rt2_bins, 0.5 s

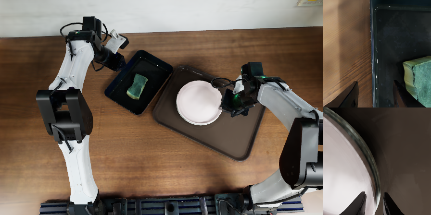R 342 -221 46, 11 26 -96, -36 -89 -29, 19. L 538 178 80, 25 -36 -90, -58 -80 16, 36. Camera 70 26 790, 36 -1 -93, -4 -100 0

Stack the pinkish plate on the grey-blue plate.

0 124 122 126 127 129 127 200 128 128 128 128 128 128 161
